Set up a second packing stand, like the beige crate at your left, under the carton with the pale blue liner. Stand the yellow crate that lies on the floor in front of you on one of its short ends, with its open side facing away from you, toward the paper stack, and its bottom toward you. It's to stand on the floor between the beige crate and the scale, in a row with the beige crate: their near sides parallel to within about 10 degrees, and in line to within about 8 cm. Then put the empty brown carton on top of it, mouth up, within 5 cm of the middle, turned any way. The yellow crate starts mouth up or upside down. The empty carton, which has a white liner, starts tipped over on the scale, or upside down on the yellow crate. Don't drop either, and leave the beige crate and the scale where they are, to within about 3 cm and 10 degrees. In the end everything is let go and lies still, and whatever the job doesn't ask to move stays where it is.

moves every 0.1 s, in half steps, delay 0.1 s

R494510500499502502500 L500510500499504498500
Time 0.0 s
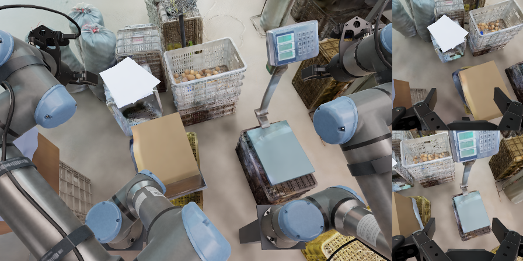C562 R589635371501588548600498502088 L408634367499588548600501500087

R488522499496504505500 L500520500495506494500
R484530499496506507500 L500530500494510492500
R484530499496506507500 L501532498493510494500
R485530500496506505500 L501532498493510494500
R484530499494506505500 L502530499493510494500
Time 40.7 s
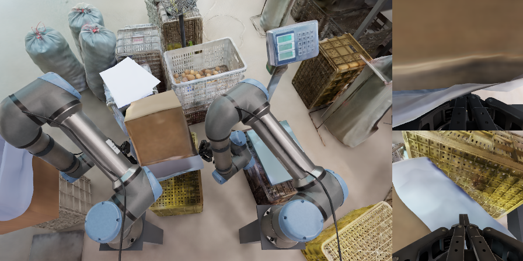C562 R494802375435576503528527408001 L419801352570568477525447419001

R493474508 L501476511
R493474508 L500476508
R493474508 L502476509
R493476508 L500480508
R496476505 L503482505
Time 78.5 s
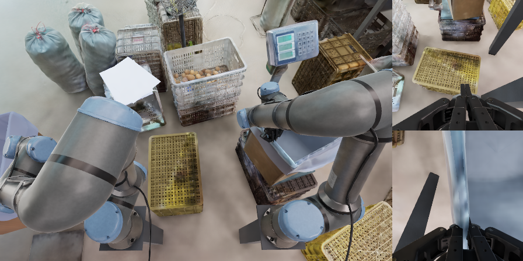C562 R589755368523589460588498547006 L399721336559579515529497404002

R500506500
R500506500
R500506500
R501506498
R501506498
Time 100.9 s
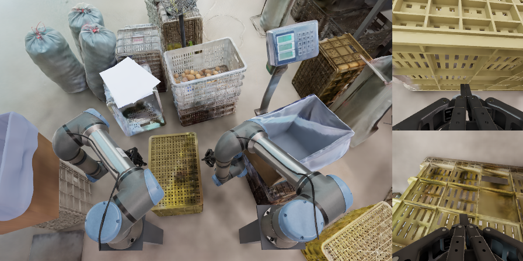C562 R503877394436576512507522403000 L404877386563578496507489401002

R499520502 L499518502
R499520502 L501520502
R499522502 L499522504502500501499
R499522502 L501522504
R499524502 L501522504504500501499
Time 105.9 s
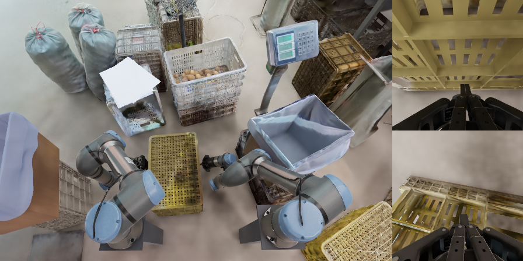C562 R498910398435575515508525404000 L409910390562578505508500400002

R497500497
L504500499
R496500501
R496500501
R494500500 L502500499
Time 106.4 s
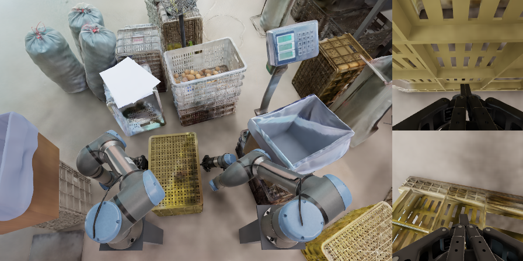C562 R498910397436575515508525404000 L409910390562578505508500400002

R497500497 L504500499
R494500498 L504500501
R496500499 L504500501
R494500498 L504500499
R500500500 L500500500
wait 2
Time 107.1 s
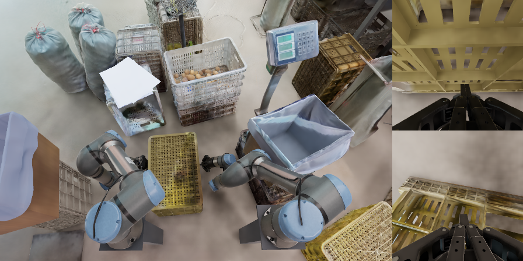C562 R498910397436575515508525404000 L409910390562578505508500400001

hold
hold
hold
R498500499 L502500501
hold
hold
hold
hold
hold
L504500499
hold
hold
hold
hold
R496500499
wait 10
L504500499
R496498499 L504500499
L504500499
R498496499 L504498499
R498494501 L504496499
R496490501 L504492499
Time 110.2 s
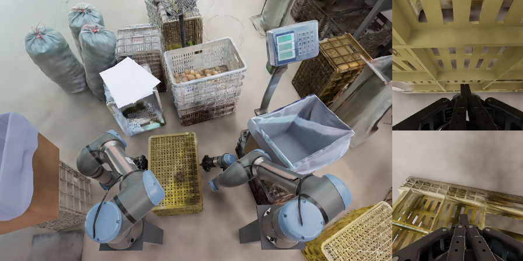C562 R498910397436575515508525404000 L409910390562578505508500400001

R495488503 L504490501
R493482504 L501486502
R493480504 L501484502
R490476505 L499478502
R490474507 L500478500501500498499
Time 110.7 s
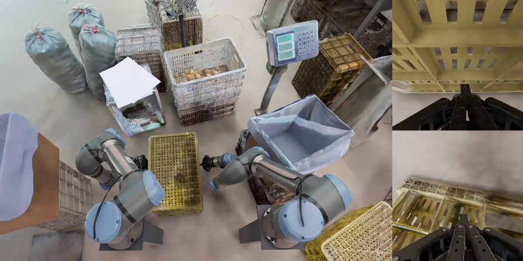C562 R498908397436576514508525403000 L410908390562578505508500400001

R488472507 L498476499
R488470507 L498478499
R488470507 L500476500
R487470509 L500476500500498500499
R485472508 L500476500
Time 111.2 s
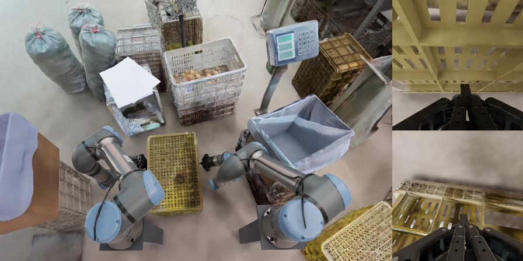C562 R497904397436576514508525403000 L409903390562578505508500400001

R485470508502498501500 L498476499
R486472506 L500480500
R486472506 L499478498499498498499
R485472508503496503500 L499480496
R485470510 L499476496
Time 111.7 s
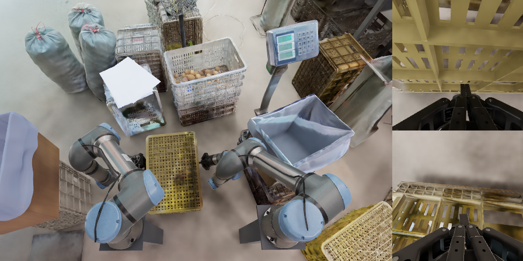C562 R496899397436576514508525403000 L408899390562578506509500400001

R485470510 L499478498501498498499
R485470510501498502500 L499476498
R483470508501496502500 L499478496500496500499
R483470508 L499476498
R483470508 L499478496
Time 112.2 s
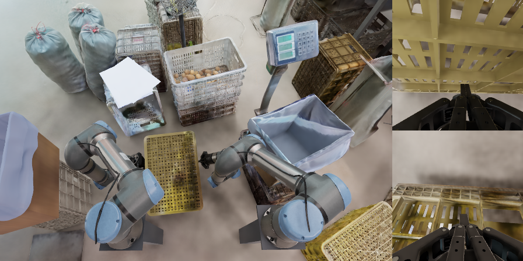C562 R495895398436576513510525404000 L407894389562578507511500401001

R483470510501496502500 L501478496
R483470510 L499478496501498498499
R483470510 L499478496
R483470510500496500500 L500478494501496498499
R483472510 L499478496
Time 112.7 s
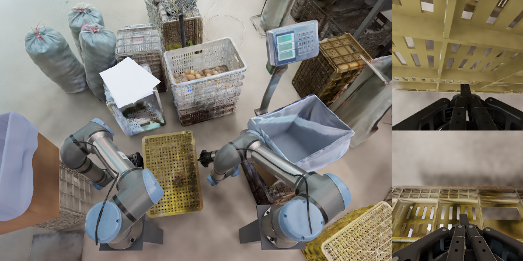C562 R494890399436576512512525404000 L406890388562578508513500401001

R483472510502494501500 L499478496501496498499
R483472510 L501478498
R481470509501496502500 L499476496499496498499
R481470509501496502500 L501476496
R478464510 L497478495498496499499
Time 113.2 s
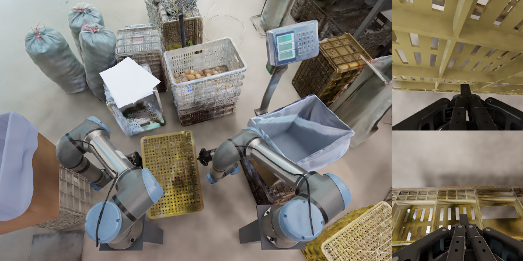C562 R493887400436576511514525404000 L405885387562578509515500401001

R474462511 L496486501
R481476507501496502500 L501486496
R481476507 L501484496501498498499
R479470507499494502500 L500478494
R479470507499494504500 L501478496501496498499
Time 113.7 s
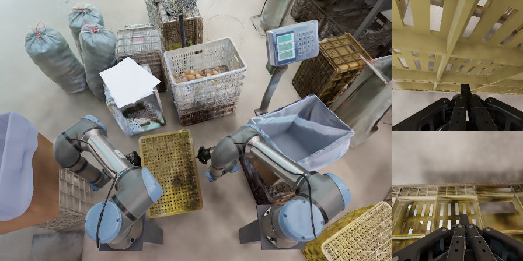C562 R491882401436576510516525405000 L403882387561578511517500401001

R479470508501494504500 L501476496
R481470509 L501476496501496498499
R471458513501494504500 L495478496
R481470507 L502478494499496498499
R481470507501494502500 L502478494
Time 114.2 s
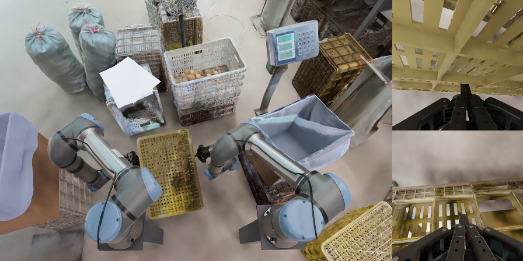C562 R489878403435576508518525405000 L402877386561578512519500402001

R482476505 L503482497
R482476505 L502484499500498500499
R482476505499496502500 L503482497
R481470507 L501478496501496498499
R479468507 L500476494
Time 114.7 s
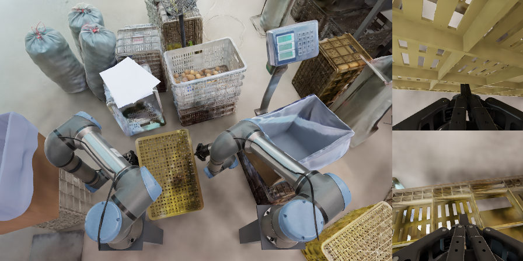C562 R488874404435576507520525405000 L401873385561578513521500402001

R481468507501496502500 L501476496
R479470507501494502500 L501476496501498498499
R479470507501494502500 L501478498500496500499
R480470505 L501478496
R481470507501496502500 L501476496
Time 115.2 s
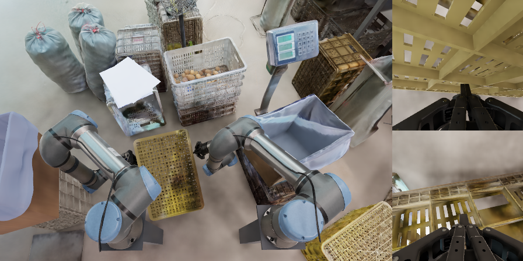C562 R486870405435576505522525406000 L399869384561578515523500403001

R482476505 L503484497499498498499
R482476503 L503482497
R482474503499496502500 L502482499
R482470505 L501476498501498498499
R482470505 L501478498
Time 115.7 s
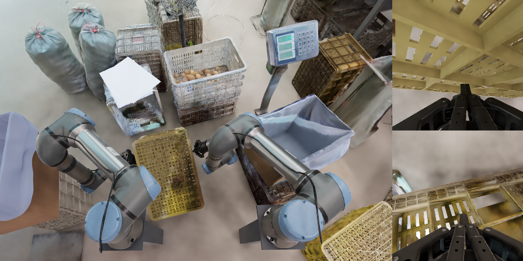C562 R484865406435576504523525406000 L398865384560578515525500403002

R482470505501496502500 L503476497
R482470505 L502476499501498498499
R482470505 L501476498
R482470503499496502500 L501476498501496498499
R482470505 L502472499
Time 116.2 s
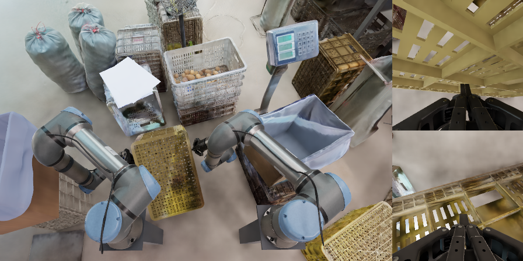C562 R483861407435576503525525406000 L397861383560578516526501403001

R488478505 L507470498
R479468507 L499484504
R479462507501496502500 L497482503
R484470506 L504476501
R477456508 L498476501
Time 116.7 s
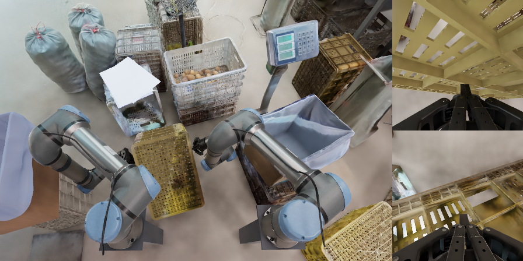C562 R483858407435576503525525407000 L397856383560578517527500404001

R482470503 L504476501499498498499
R486470504501496502500 L508464502
R490472505 L510456501
R486468504 L506476502
R483462508 L507458504
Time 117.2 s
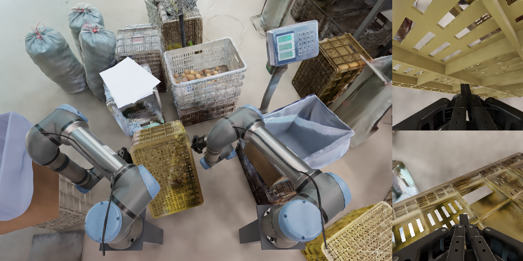C562 R481854408435576502526525407000 L396854383560578518528500404001

R487474502 L508478502
R491478504 L513458506
R488472505 L515454506
R484472504 L510482503
R484466506 L512468508
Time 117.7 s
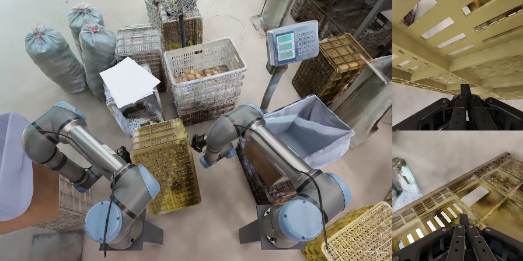C562 R481850408435576502527525407000 L395849383560578517528500404001

R482472503 L510484503
R481464507 L512468508
R482478499 L512486501
R480472505 L515478506
R478478498 L515490500
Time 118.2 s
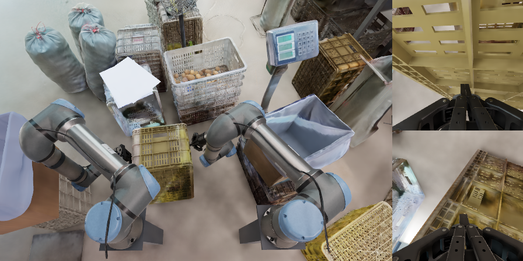C562 R482848409435576502526525407000 L395845384560578518528500404001

R468464501501496504500 L506488500
R464460502501496504500 L507488498
R462456501503498505500 L512484501
R500500500500500500500 L500500500500500500499
R500500500 L500500500
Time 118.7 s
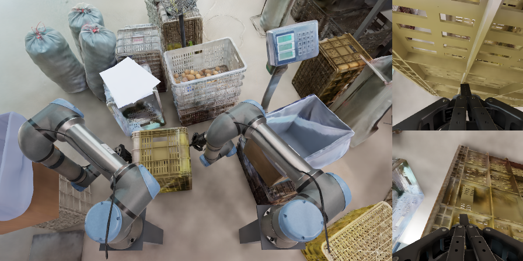C562 R482846409436577502526525407000 L394844384559578518528500404001

R512508501 L493506496
R510504503 L492500498
R510502503 L493500496
hold
hold
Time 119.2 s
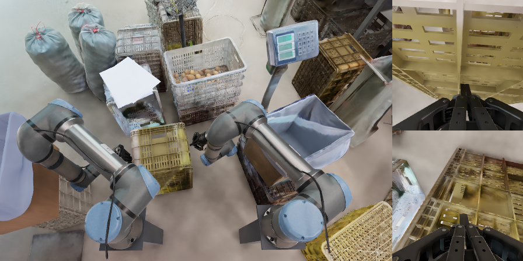C562 R483846410435576502527525407000 L393845383560578518528500404001

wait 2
L496500501
L494500500
L490500499
L488498497
L486498498
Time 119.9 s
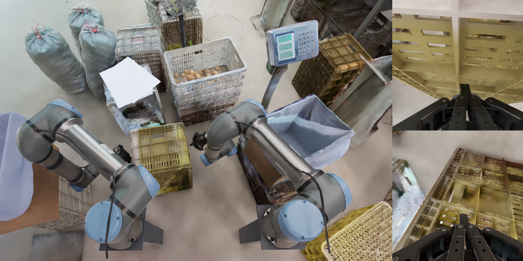C562 R483846410435576502527525407000 L392845383560578518528500404001

L486498498
L490500499
L490500499
L490500499
L488498499
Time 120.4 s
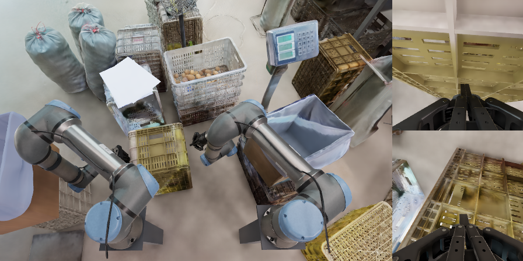C562 R483846410436576502527525407000 L391845382560578518528500404001

L488498499
L489498501
L491500502
L491500502
L492500500
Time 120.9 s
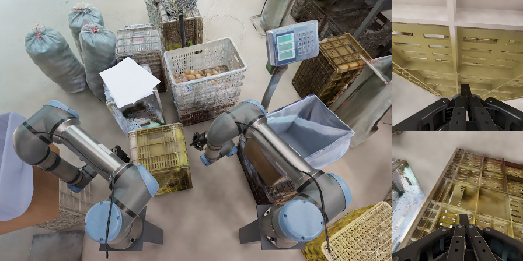C562 R483846410436576502527525407000 L389845382560578518528500404001

L492500500
L492500500
L489500501
L489498501
L489498501
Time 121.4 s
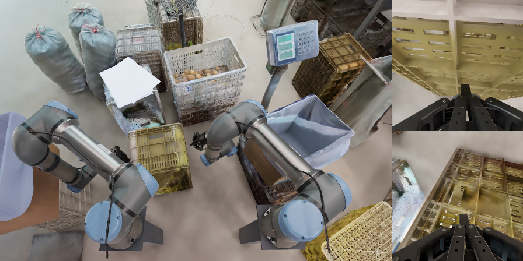C562 R483846410436576502527525407000 L388845381560578518528500404001

L492498500
L492500500
L492500500
L493500502
L496500501
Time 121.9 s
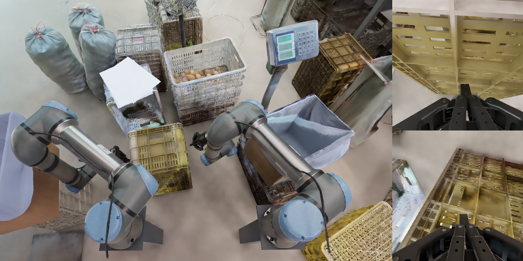C562 R483846410436576502527525407000 L387845381560578518528500404001

L497500503
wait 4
R502496499 L496488499
R502492499 L494476498
R504488501 L494466498
R501484504502498501500 L494466498
R503484505 L495466496
R503482503 L495466496
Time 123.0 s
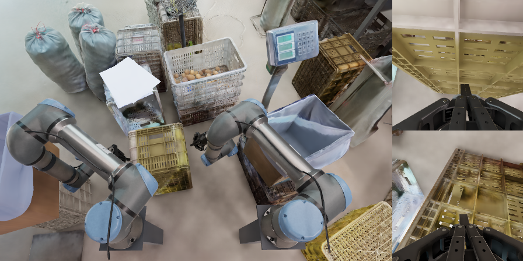C562 R484845409436577501527524407000 L385839381559578518528500404001

R503482505 L495466496
R503482503501498498500 L494466498
R499488504 L497478497
R503488503 L499478498
R503486503502498501500 L501476498498500501499
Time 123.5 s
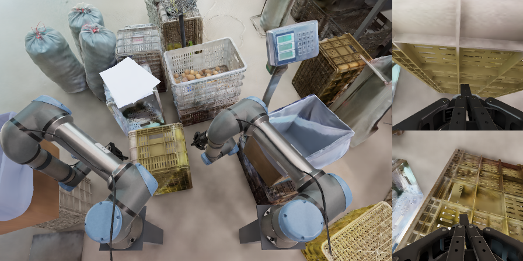C562 R485843409437577501529524407000 L384832381559578518528500404001

R506482502 L499466498
R505480504502496499500 L498466499
R508482502 L501466498
R508480502501496498500 L498468499
R508482502501496498500 L501468498
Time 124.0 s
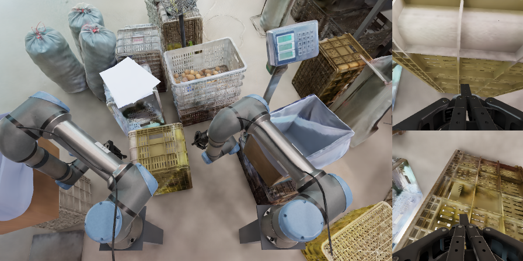C562 R486841408437578500531525408000 L384826381559579517528500404001

R506482502 L499468498498500499499
R524464497504488495514 L497432497496502501499
R541444489505480489500 L492396498493502504499
R561422482507468483515 L492370500492502506499
R566418480506464479505 L492374500490500505499
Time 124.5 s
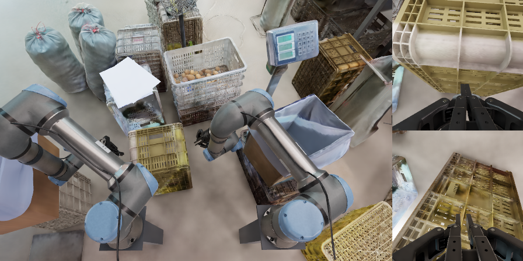C562 R493833406442581495541524412013 L383811381558580514527497404001

R571416477507462477512 L492388500491500504499
R567416476509462478511 L492398498491500504499
R568416474509462478520 L492410498493502504499
R568418474507462477512 L494414498493502504499
R566416473507462475519 L494420498493502504499
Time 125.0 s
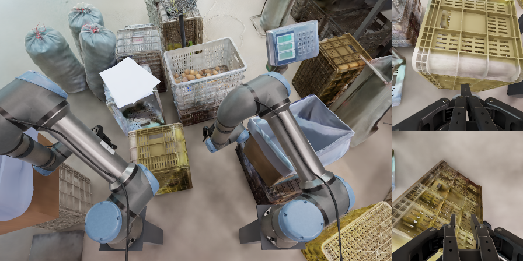C562 R508816400460591485568518429031 L381787381555583508527492404001

R566416473507462475510 L494422498493500502499
R565412471507460475518 L494422498493500502499
R565410471507462475512 L492422498493500502499
R565408471505462476519 L492420498495500503499
R565406471505462476511 L490418497497500503499
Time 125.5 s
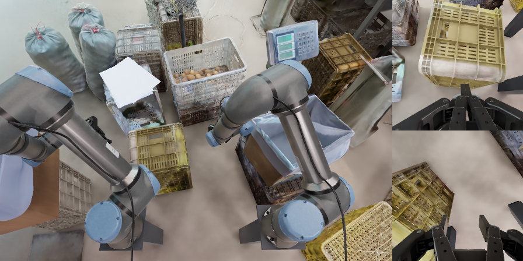C562 R524797393485597481588505454054 L379769380553585504527487405001

R567398471503460476519 L492412500
R568390468503460476511 L490406499497500503499
R571384471502460478515 L490398499
R571382471500460479506 L488390497
R572382473499460481505 L490380497499498502499
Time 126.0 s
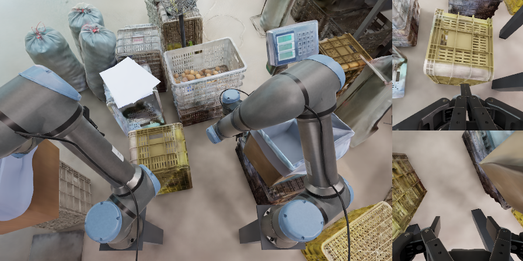C562 R540774386509598481598488483076 L377748380552586502527486405001

R575384472497462482500 L490374497
R579394473495464488500 L490370497
R580404475492466493500 L490370497499498502499
R559438484492476498500 L492406498
R536466492496486501500 L496440499
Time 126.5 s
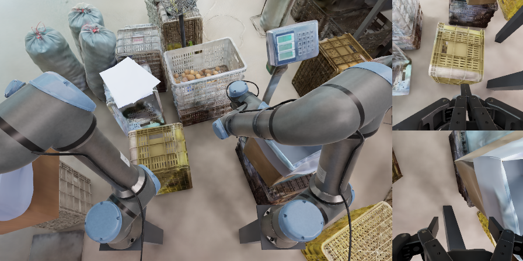C562 R556752380524596482597478509079 L375723379551586502528486405001

R520488497498492501500 L496468499
R520486497498492501500 L496466499
R520486497498492501500 L496466499
R518486495498492501500 L498466499
R520488495498492501500 L498466499
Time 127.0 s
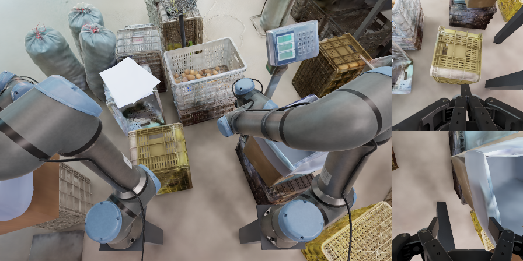C562 R562747378525595481596479520079 L375711379550587502529486405001

R518488497498492499500 L498468499501500502499
R519488499498494501500 L496468499
R518490497497494503500 L496468499
R520490497497494503500 L496466499
R518492497499492504500 L498466499
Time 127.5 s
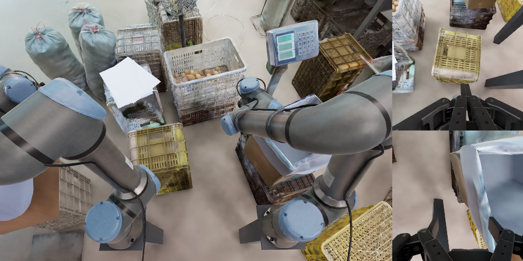C562 R567745377525595480595480525079 L374704379549587503529487405001

R519492499497492503500 L498466499
R520492497497492503500 L498466499499500502499
R519490499497494503500 L496466499
R517492499499494504500 L496468499
R519494499497494503500 L498468499
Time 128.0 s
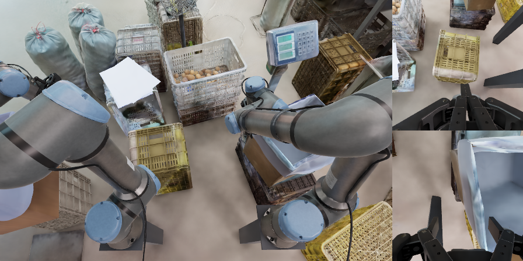C562 R571744376524595479593483531079 L374697379548587503529487405001

R517496499496494505500 L498468499499498502499
R519494499496494505500 L498466499
R517494499496494505500 L498466499
R519494499496492505500 L498466499
R519496499496492505500 L498466499
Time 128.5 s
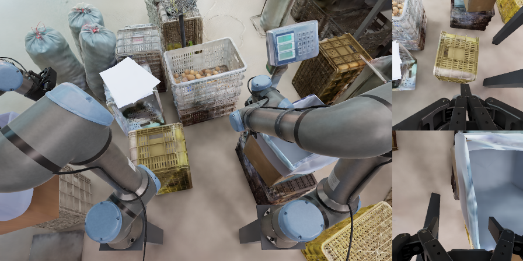C562 R575743376522595477592487536079 L373689379548588503530487406001

R518494501498494506500 L498466499
R516494501498494506500 L496468499499500502499
R510494501 L498480499
R510498501499496504500 L498482499
R510498501499496504500 L500482500
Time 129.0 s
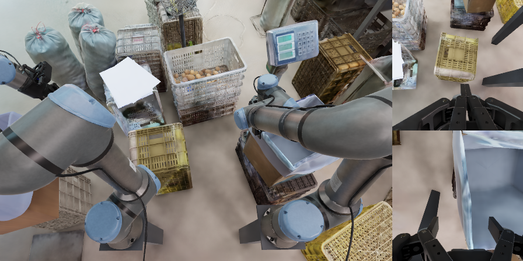C562 R579742375520595476591491541079 L373683379547588503530487406001

R515498500497496503500 L498476499
R513498500497496503500 L498478499
R510496501497496503500 L498480499498500501499
R508498500 L498482499
R508498502499498504500 L500484500
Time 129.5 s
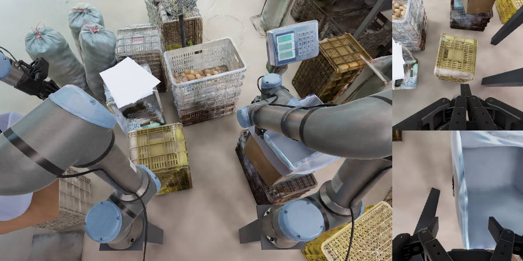C562 R582742375519595475590494544079 L373679379547588502530487406001

R508498502 L500486500
R508498500499498504500 L500488500
R506498502 L500488500
R506498502499496504500 L498490499
R503498503 L498490499
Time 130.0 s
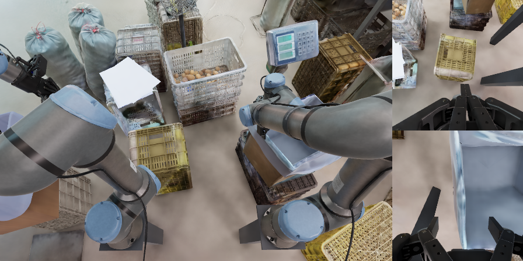C562 R584742375517595474589496546079 L373676379546589502530486406001

R504498501 L498492499
R504498501 L500492500
R504498501499498502500 L501492498
R504498501 L501494498
L498494499
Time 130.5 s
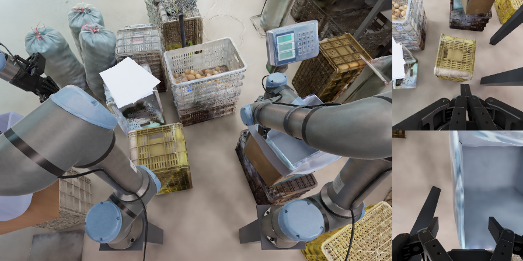C562 R585742375516595474588498547079 L373674379546589502530486406001

R501498502 L498494499499500502499
R501498502 L498494499
R503498503499498502500 L500494500
R504498501 L500494500
R504498501 L500494500
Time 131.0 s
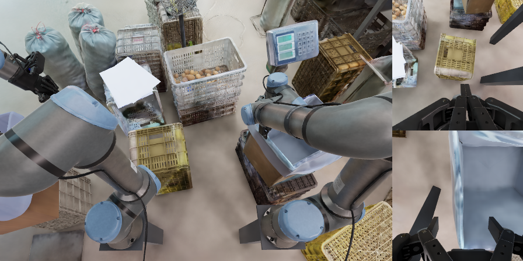C562 R585742375516595474588498548079 L372673379545589501530486406001

R502500499 L500496500
R504500499 L500494500
R504500501499500502500 L500494500
hold
hold
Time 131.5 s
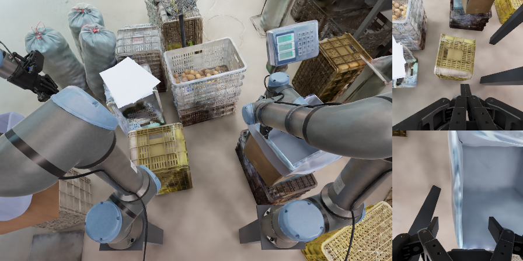C562 R586742375515595473588500548079 L372671379545589501530486406001

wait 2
R501510496
R502522492
R505532489
R505534489
R507534490
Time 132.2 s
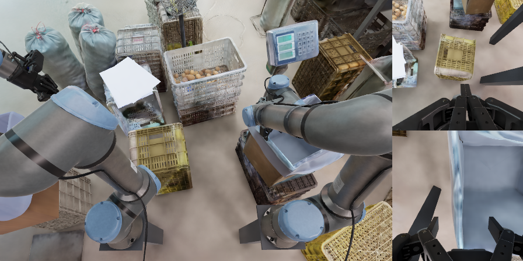C562 R586745374515595473588500548079 L372671379546589501530486406001

R505528491
R507528492500498500487
R505526491500498500487
R505528491500500500487
R504524493
